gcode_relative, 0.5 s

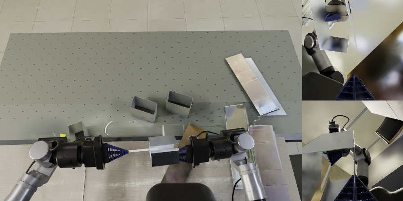R 312 -38 214, -10 100 1, -70 -6 -72, 2. L 302 125 316, 8 -100 0, 68 5 73, 0. Camera 62 36 1174, 46 0 -89, -1 -100 0

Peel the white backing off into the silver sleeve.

T1 G91 G1 X-3.5 Y17.9 Z-13.1 A-11.6 B0.3 C-2.1 S0.0
T2 G91 G1 X-5.1 Y52.4 Z-5.3 A4.5 B-7.2 C-3.4 S0.0
